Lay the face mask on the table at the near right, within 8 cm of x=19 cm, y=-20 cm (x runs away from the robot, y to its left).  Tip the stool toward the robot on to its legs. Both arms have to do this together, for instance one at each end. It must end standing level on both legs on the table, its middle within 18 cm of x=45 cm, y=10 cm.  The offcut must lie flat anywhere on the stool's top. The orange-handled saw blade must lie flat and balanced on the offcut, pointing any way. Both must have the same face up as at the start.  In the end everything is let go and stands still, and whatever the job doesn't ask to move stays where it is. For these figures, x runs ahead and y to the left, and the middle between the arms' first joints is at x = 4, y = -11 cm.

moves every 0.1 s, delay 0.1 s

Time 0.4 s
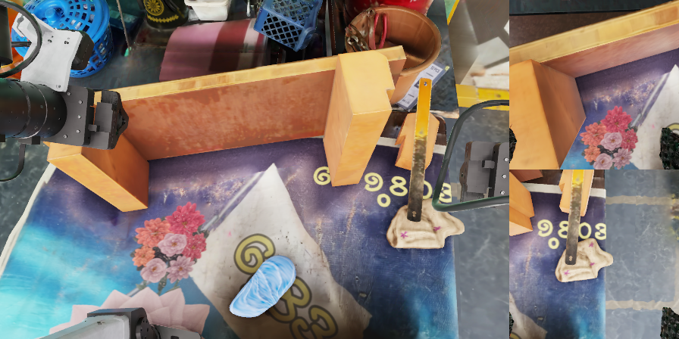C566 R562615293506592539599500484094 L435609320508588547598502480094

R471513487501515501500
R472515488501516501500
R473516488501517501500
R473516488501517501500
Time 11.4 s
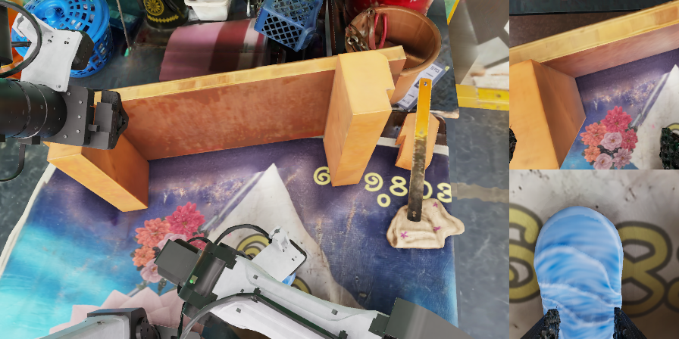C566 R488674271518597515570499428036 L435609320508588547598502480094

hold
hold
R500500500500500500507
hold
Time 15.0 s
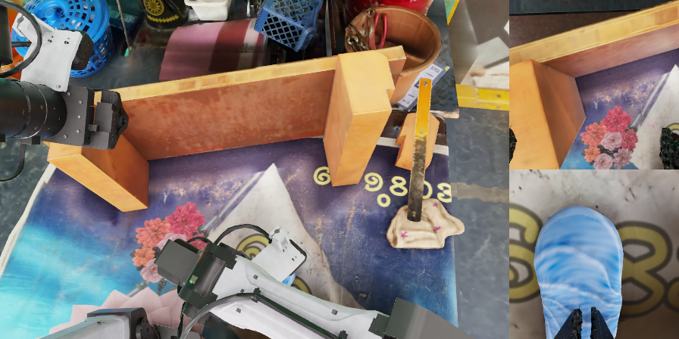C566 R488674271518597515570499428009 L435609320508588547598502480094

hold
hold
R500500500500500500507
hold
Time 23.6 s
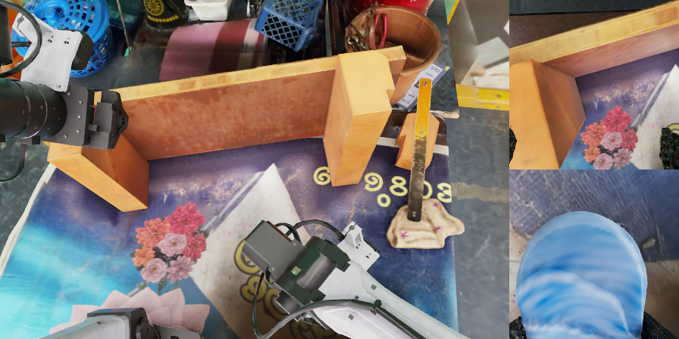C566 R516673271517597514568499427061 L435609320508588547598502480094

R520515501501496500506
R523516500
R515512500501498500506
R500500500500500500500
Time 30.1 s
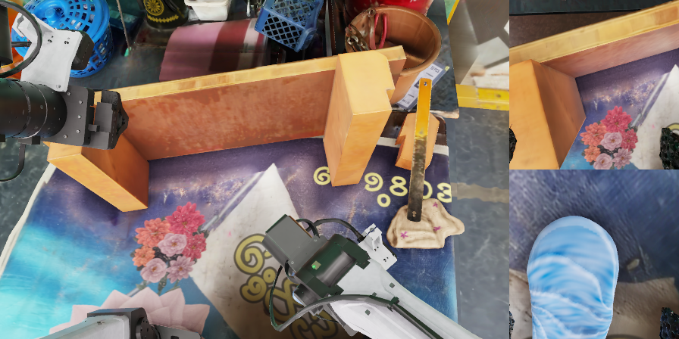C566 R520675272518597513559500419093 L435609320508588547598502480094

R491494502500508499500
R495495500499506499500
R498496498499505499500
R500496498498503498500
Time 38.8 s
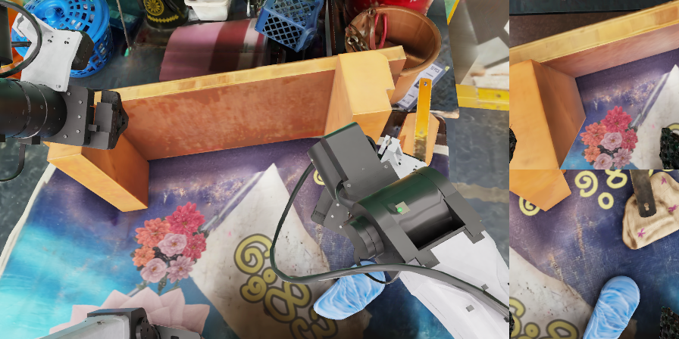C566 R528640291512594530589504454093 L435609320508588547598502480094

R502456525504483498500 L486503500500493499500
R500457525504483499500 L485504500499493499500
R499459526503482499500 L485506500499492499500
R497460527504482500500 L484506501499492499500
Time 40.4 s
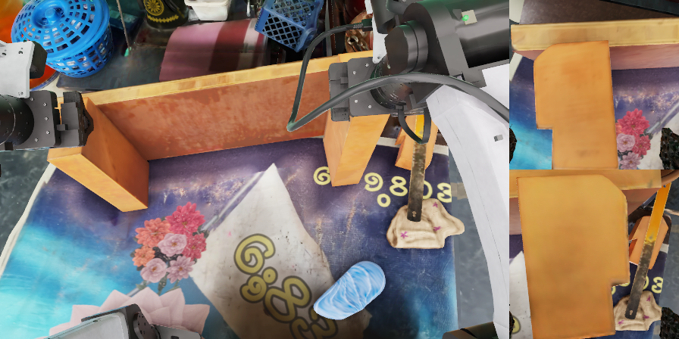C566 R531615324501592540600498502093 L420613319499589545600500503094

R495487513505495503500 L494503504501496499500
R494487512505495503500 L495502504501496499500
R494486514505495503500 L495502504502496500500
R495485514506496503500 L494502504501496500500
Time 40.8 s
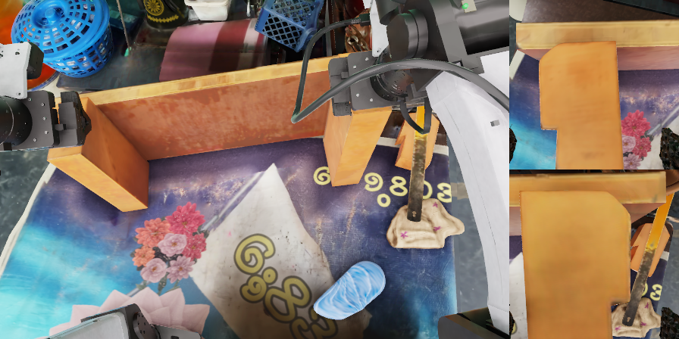C566 R531616327500592540600498506093 L419614319498589545600500505094

R495485512505497503500 L494502504501497500500
R495486507505497503500 L494501503501497500500
R495485506505498503500 L495501503501497500500
R496486504505499503500 L496501503
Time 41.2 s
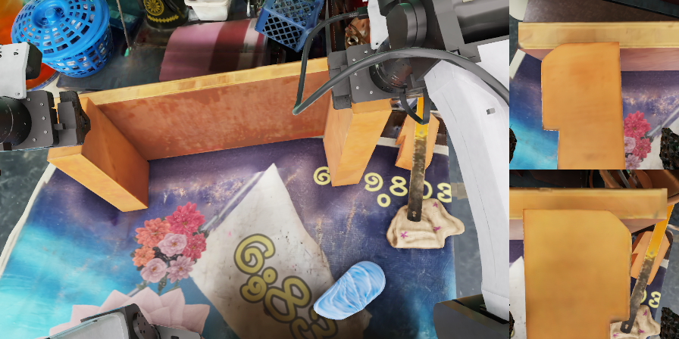C566 R531615330499591541600498509093 L419614320498589545600499506094

R496486504505499504500 L496501504
R496486504505499504500 L496501504
R496487503504499503500 L496501503
R497490503504499502500 L497502502
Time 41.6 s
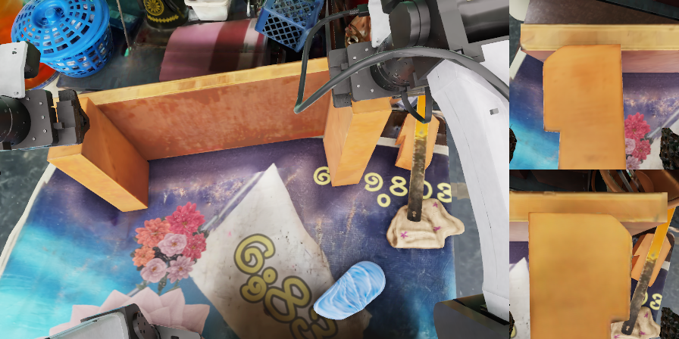C566 R531614330497591542600499509093 L418614320497589546600499507094

R498495501 L498502501
L499502501
hold
hold
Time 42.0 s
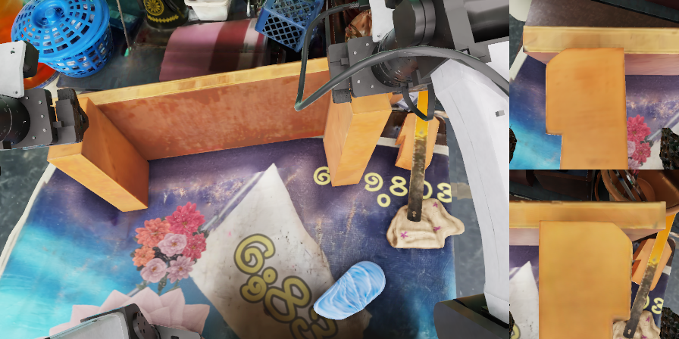C566 R530612330496590544600500510093 L418614320497588547600499508094

hold
hold
hold
hold
R500498499
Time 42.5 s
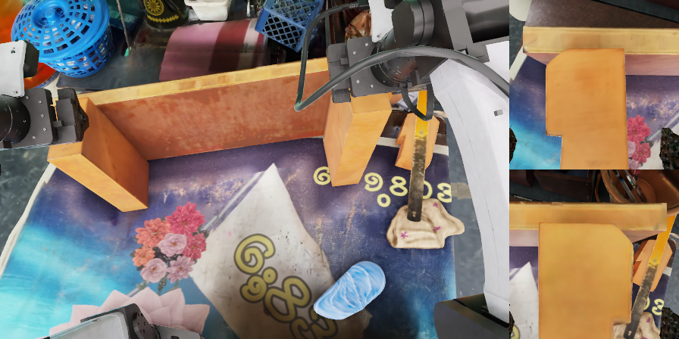C566 R530613331495590544600500510093 L418614321497589546600499508094

R500497499
R500497499
R499504503 L499508503
R499511507 L498516507
R498522512 L497525512
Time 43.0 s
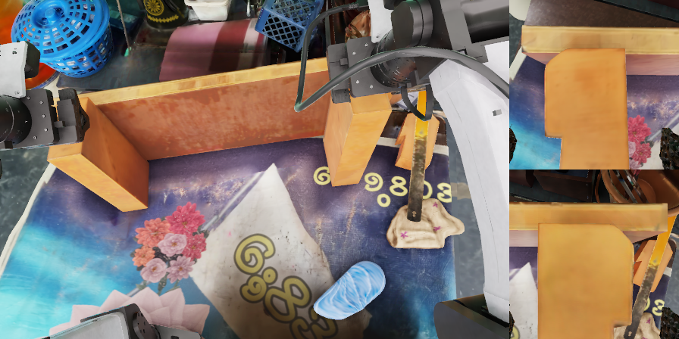C566 R530614331496590544600500510093 L418616321497589545600499508094

R497527517 L496527517
R498518515 L496516515504501501500
R498514516503501501500 L496513517505501501500
R498514516503501501500 L497511517505501501500
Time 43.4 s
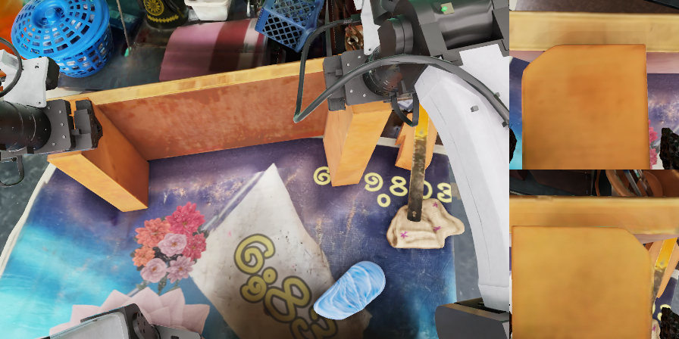C566 R530622334496590542600500510093 L417626323498590543600498508094

R498515513 L498511514503501501500
R499515512 L499510513
R498514512 L499508512503501501500
R499513510 L500506509
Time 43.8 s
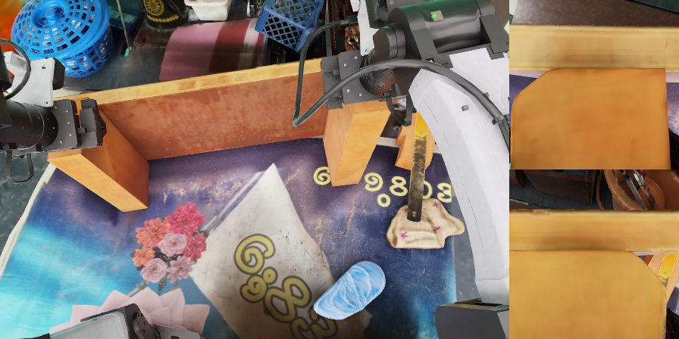C566 R529625337496589545600500510093 L416630327498589545600498508094

R499511507 L501503506502501501492
R499509506 L501499505502501501492
R500509504498501500488 L502498504501501501487
R500510503498501500488 L502498502501501500492
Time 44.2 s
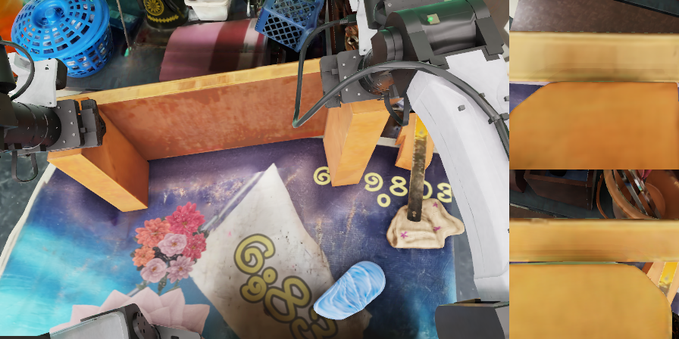C566 R529625338495589546600500510091 L416631328497589546600499508085

R500510503498501500484 L501499502501501500486
R500510503498500500491 L500499501500500501490
R500508503498500500460 L499499501500500502460
R500507502498500500460 L497499500500500502460
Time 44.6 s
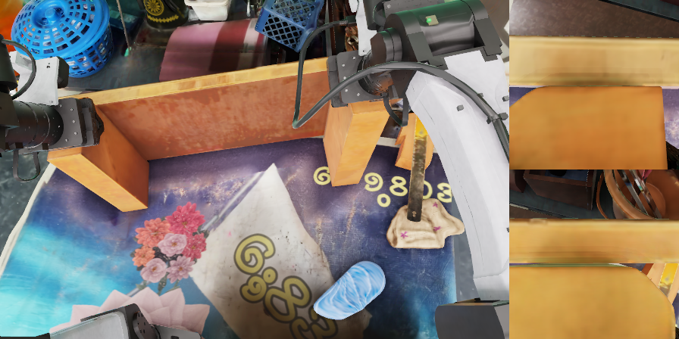C566 R529626338495589546600500510071 L417631329499588547600497509068

R500506502498500500460 L498501499499502502460
R500506502498500500460 L498501499499502502460
R500502502498500500460 L499496500499502502460
R500497502 L499492500499502502490
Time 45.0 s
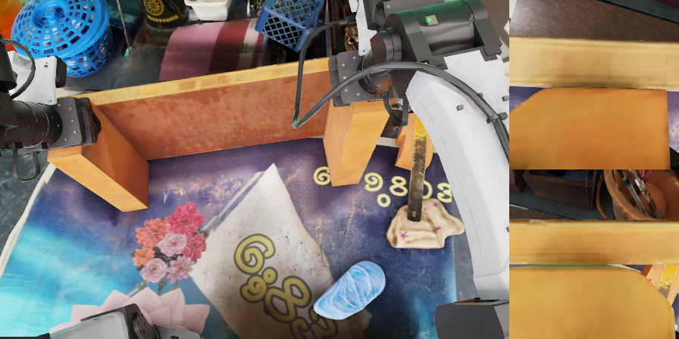C566 R529626338495589546600500510069 L417631329498588547599497510066

R500492501 L499487499499502502490
R500488500 L499483498500502502490
R500489499 L499483497500502503490
R500489498 L500484496501502503490
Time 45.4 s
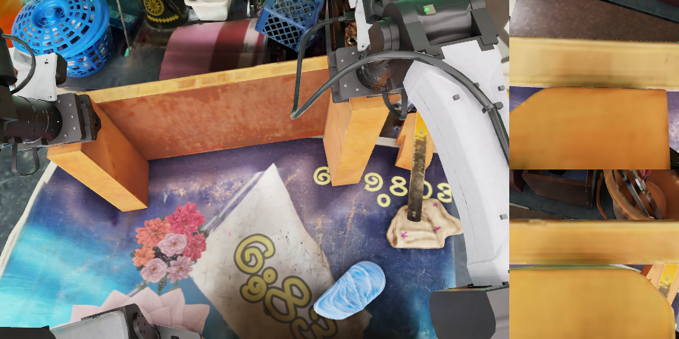C566 R529626339496590544600500509069 L417631330499589545599497510066

R501489497 L500484495501502503490
R501489497 L500484495501502503490
R501489497 L499484495501502503490
R501489497 L499484495502502503490
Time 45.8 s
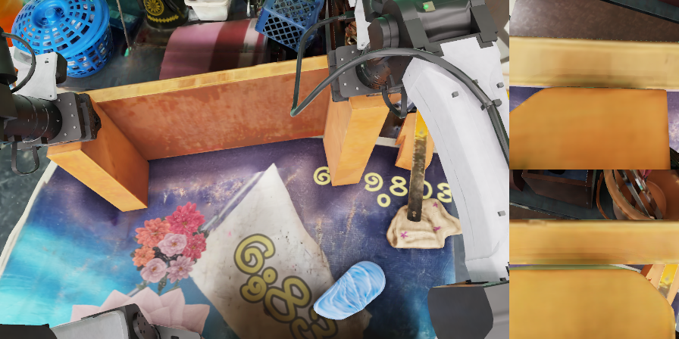C566 R529626340496590543600500509069 L417631330499589545599497510066

R501489496 L499484495502502503490
R501490496 L500484495502502503490
R501490497 L500485497503503502490
R501490498 L500485501505503502490
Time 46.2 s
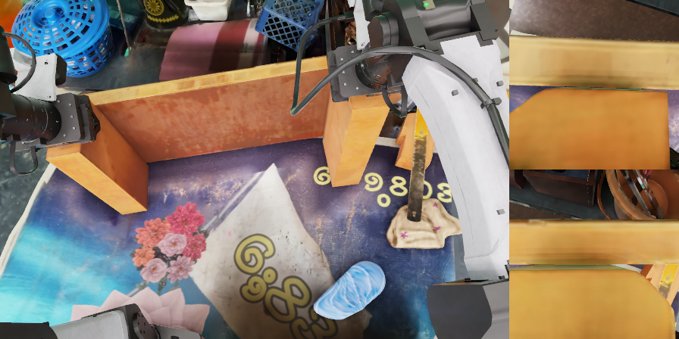C566 R529626339495590542599500511069 L417631328498591542599497512066

R502490499 L500486505506504502490
R502491500503502500490 L500486507507504502490
R502491501503502500490 L500486507507504502490
R501491502503501500490 L500487508507504502490
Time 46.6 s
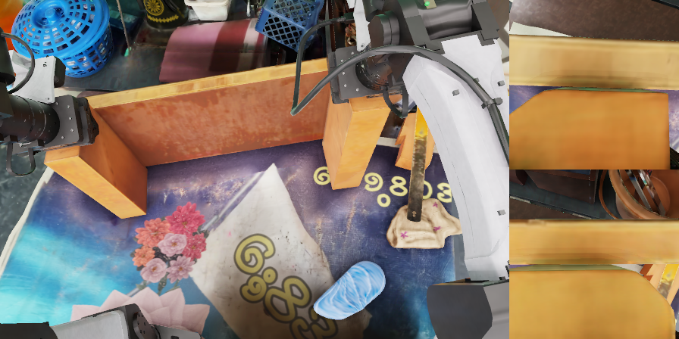C566 R529626338495591541599501511069 L417630327498592540599497512066

R501491502504501500490 L500488508507504502490
R501491504504500500490 L500489507507503502490
R500491504504500500490 L500490507506503502490
R500492504504500500490 L500491507506503502490
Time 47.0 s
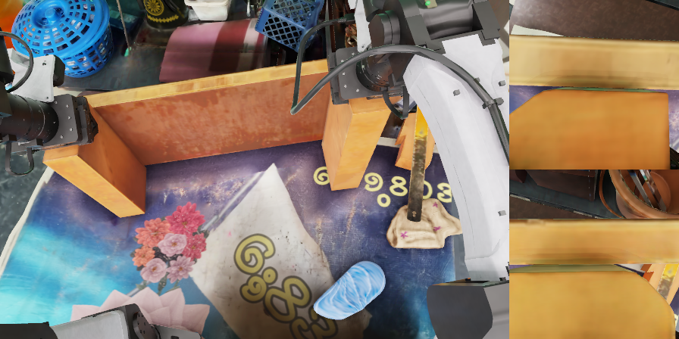C566 R529626338495591540600501510069 L417630327497591540599498511066

R501492505505500499490 L500491507506503502490
R500492505505500499490 L500492507506502502490
R501492505505500499490 L500493507505502502490
R501492506505500499490 L500494507505502501490
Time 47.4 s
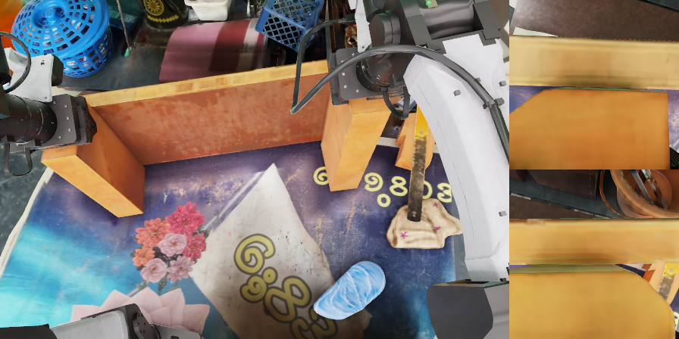C566 R529626337494592540600502509069 L416629327497591542599498511066

R501492507505500499490 L499495507504502501490
R501493507505500499490 L500496507504501501490
R501493507505499498490 L500497506503501501490
R501493507505499498490 L500497505
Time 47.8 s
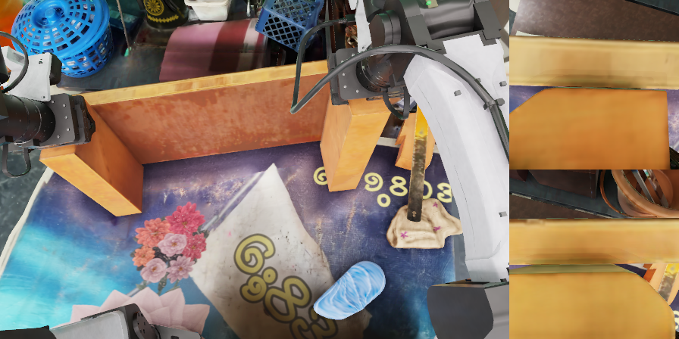C566 R528626337494592539600503509069 L416628327497590543599498510066

R502493507505499498490 L499498504
R502493507505499498490 L499498504
R502493507505499498490 L499499504
R501493506505499498490 L499499503
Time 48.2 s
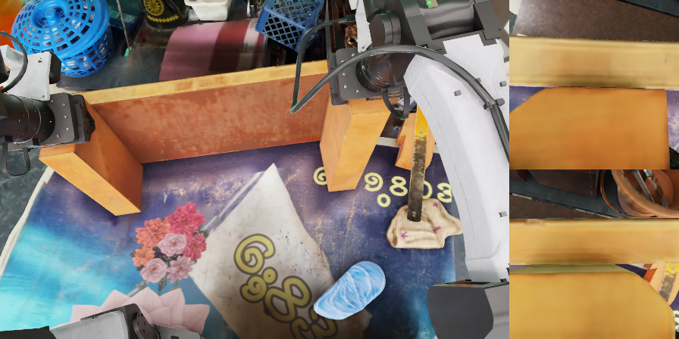C566 R528626337494592539600503508069 L416628328497590544600498510066

R501493506505499498490 L499499503
R502494506504499498490 L500499502
R502494505504499498490
R502495503503499498490
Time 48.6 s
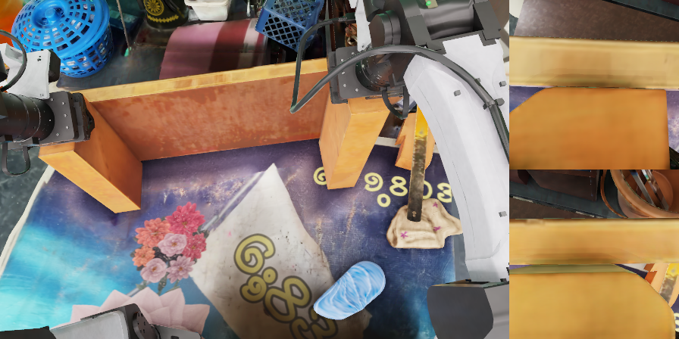C566 R528626338494591540600503508069 L416627328497589545600499510066

R502495503503499498490
R502495503503499498490
R502495503503499498490
R502495502503499498490
R502495502502499498490
R502495503502499498490
R500495504502500498490 L498500504500501500490
R498494504503501498490 L496499509500502500490
R495493506503503498490 L491498517500504500490
R492492508503505498490 L486497525500505500490
R487492510503507498490 L481498537500508500490
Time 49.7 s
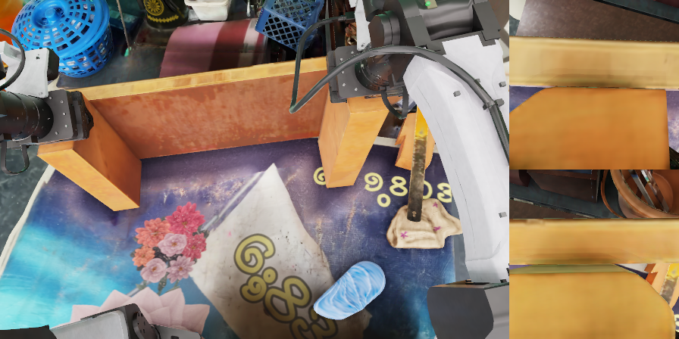C566 R527625338493591541600504508069 L415626330497589546600499509066

R485493512502509497490 L479502543500509499490
R483498513501509497490 L478507546499510499490
R480507513498509498490 L476511546497510499490
R477515512496510499490 L474514545496509500490
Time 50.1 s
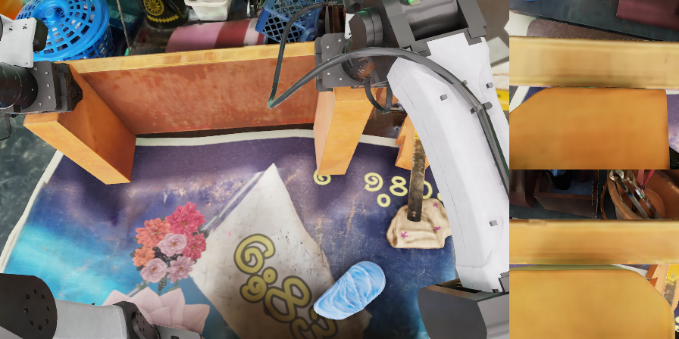C566 R524619340498588548600502500069 L411623342502587549600497500066

R475518510494510499490 L474516542496509501490
R475518508494510499490 L476516539496509501490
R477516505494509499490 L477515535496509501490
R484515502494508499490 L483514525497507500490
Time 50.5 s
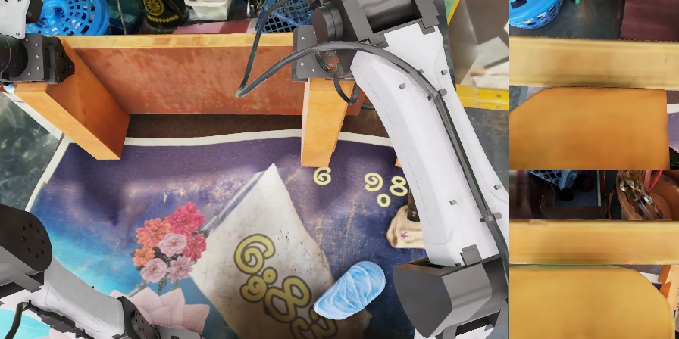C566 R517620344502587549600502492069 L405624355506587549600498492066

R487517500494507498490 L486518521497506500490
R489520498493507498490 L488521517496506500490
R490521498493507498490 L488522517496506500490
R490523499494506498490 L488524517497505500490
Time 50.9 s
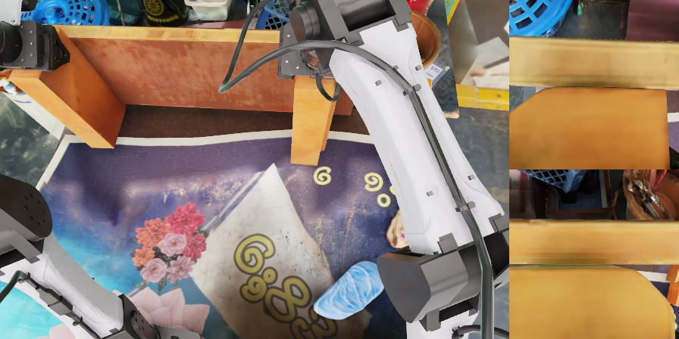C566 R513621346504587549599502487069 L402624362508587548599498487066

R490523500494506499490 L488523514497504500490
R491523500495505499490 L489521513498504501490
R492524500495505499490 L490521511498504501490
R493527500495504499490 L490523508498503501490
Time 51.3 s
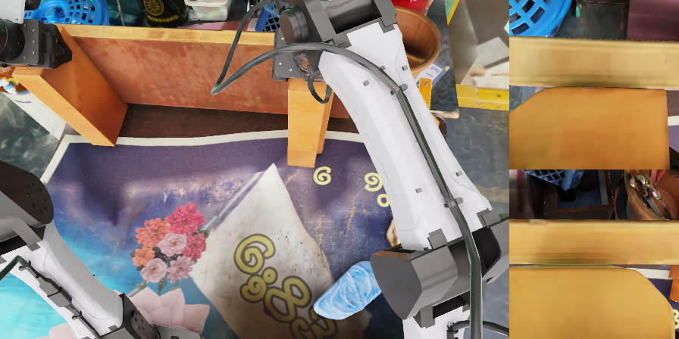C566 R512623346506587548599501485069 L401627364510587547599497485066

R494529500495504499490 L491525508498503501490
R495530500495504499490 L492526507498502501490
R499524497495504498490 L496525506498503500490
R501521495494505498490 L498523506498503499490
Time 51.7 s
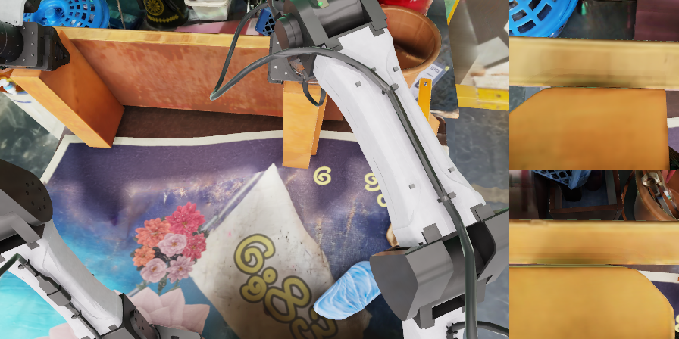C566 R510626347505587549599502486069 L398629365509588547599498485066

R502521494494505498490 L500521506498503500490
R502521494493505498490 L500520506498503500490
R502521494493505498490 L500520506498503500490
R503521494493505498490 L500520506498503500490
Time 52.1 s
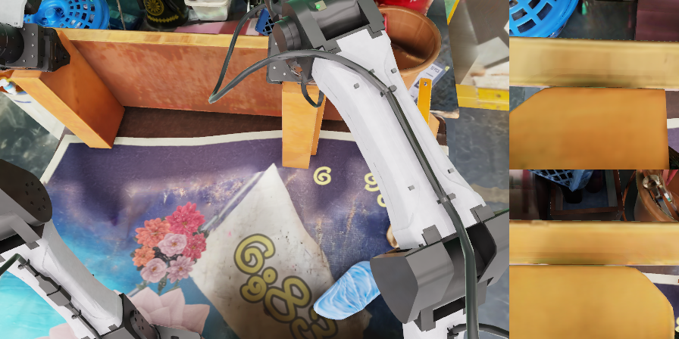C566 R510626347505587550599502486069 L398630365509588547599498485066

R502521494493505499490 L500518505498503500490
R502520494493505499490 L499514503498503500490
R502520493493504499490 L499514503498503501490
R502519494493504500490 L499514503498503501490
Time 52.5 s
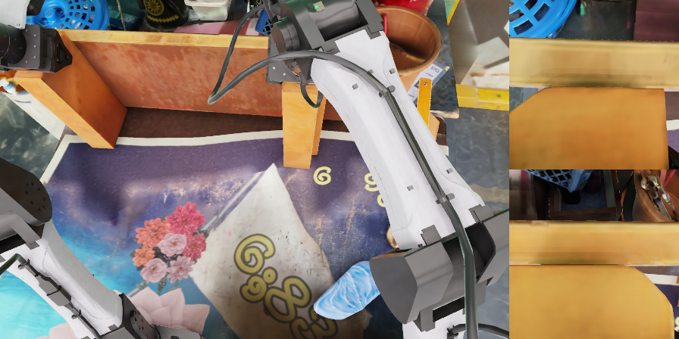C566 R510626348506586550599501486069 L398631366510587548599497485066

R502519493493504499490 L499514502498502501490
R502519493493504499490 L499513502498502501490
R502518494493503499490 L499513502498502501490
R502518494493503500490 L500513503498503500490
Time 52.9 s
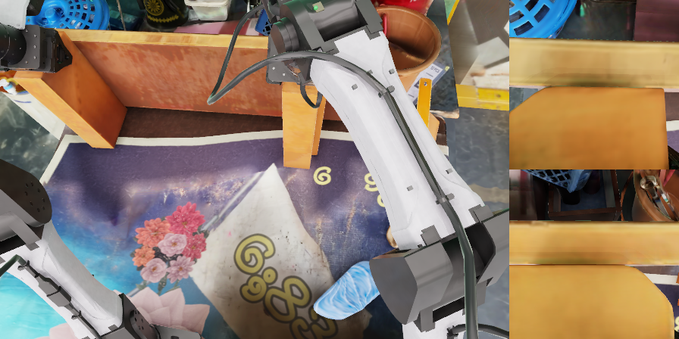C566 R510626347507586550599501485069 L398631366510587548599497485066

R502518494493503500490 L500513503498503500490
R502517494493503500490 L500513503498503501490
R502517494493503500490 L499513503498502501490
R502517494494503500490 L499512503498502501490
R502516494494502500490 L500512503498503500490
R502517494494502500490 L500512503498503500490
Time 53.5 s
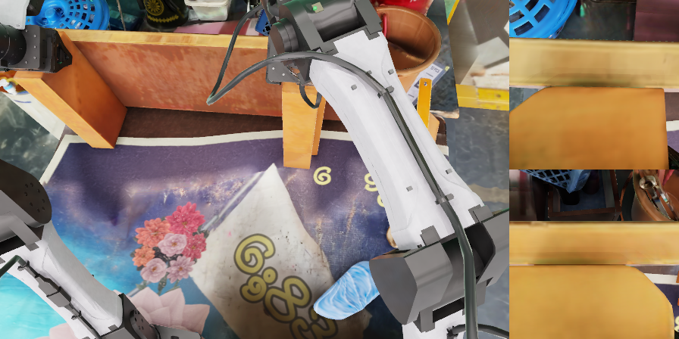C566 R510626347507586550599501485069 L398631366510587548599497485066

R502517494493502500490 L500512503498503501490
R502517494493502500490 L499512503498502501490
R502517494493502500490 L499512503498502501490
R501516494493502500490 L499512503498503500490
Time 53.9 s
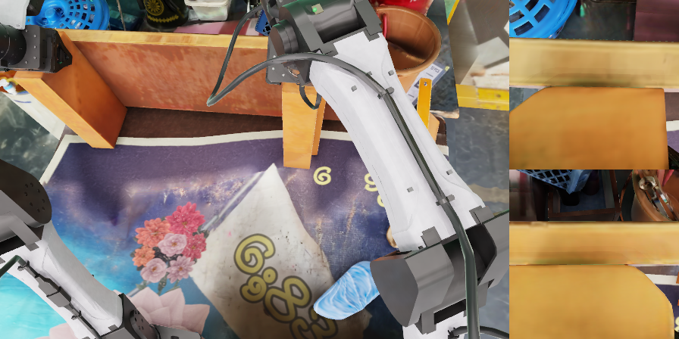C566 R510626347507586551599501485069 L398631366510587548599497485066

R501516494493502500490 L500512503498503500490
R500516494493502500490 L500512503498503501490
R500515495494501500490 L499512503498502501490
R499514495494501500490 L499512503498503501490
R499514495494501500490 L499512503498503501490
R499514495494501500490 L500512503498503501490
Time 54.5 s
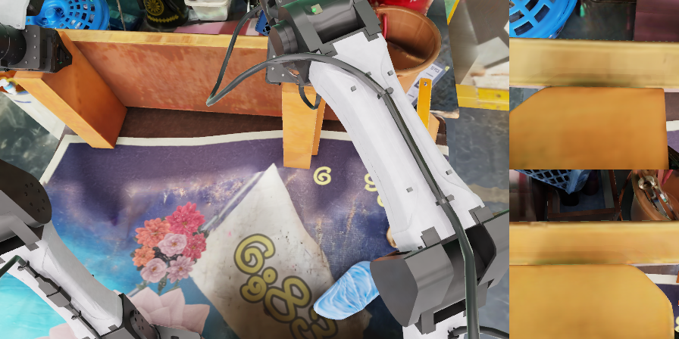C566 R510626347507586551599501484069 L398631366510587548599497485066

R499514495494501500490 L500512503498503501490
R499514495494501500490 L499512503498503501490
R499514495494500500490 L499512503498502500490
R500514495494500500490 L500512503498503501490
R499514495494500500490 L499512503498503501490
R499514495494500500490 L500512503498503501490
R500509496500500499490 L500507503504503500490
R500505496506500498490 L500502504510502499490
R499502492509500498490 L499501500513503498490
R499501492511500498490 L499499499515503498490
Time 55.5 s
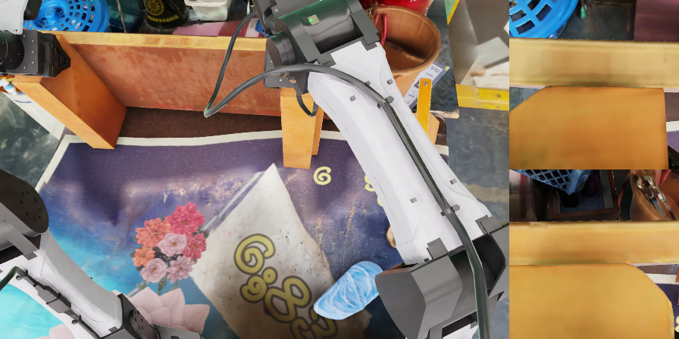C566 R509625345509583554599500483069 L398631364511585552599497485066

R500502489511500498490 L500496496516503498490
R500502486510500498490 L500494493516503499490
R500503481511500498490 L499494488517503498490
R499502477513500498490 L498494483518503498490
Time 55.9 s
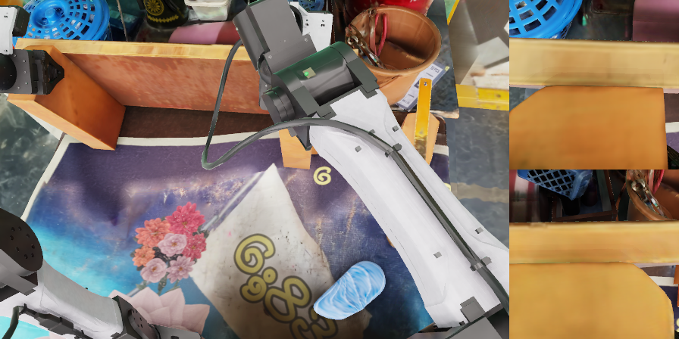C566 R508624338511576565599500483069 L396630358512578562599497485066

R498503471515500497490 L497494477520503498490
R497502468516500497490 L496495473521503497490
R496504466516500497490 L495496470522503497490
R496505465516500497490 L495497468522503497490
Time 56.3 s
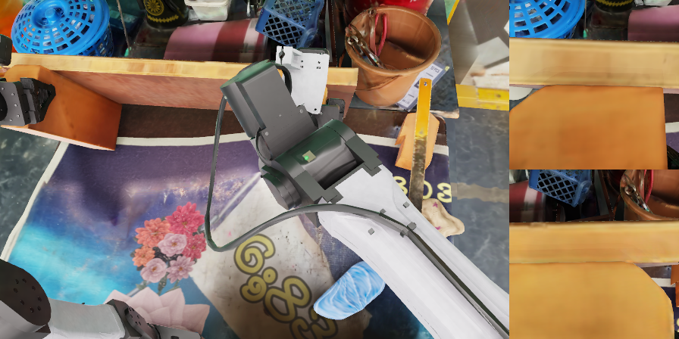C566 R506624327513562577599500483069 L395629347514565575599497484066

R495507464516500496490 L495499467521503497490
R495508464516500496490 L494501466521502497490
R495511464511499497490 L494503464516502498490
R495513464507499497490 L494505462510502498490
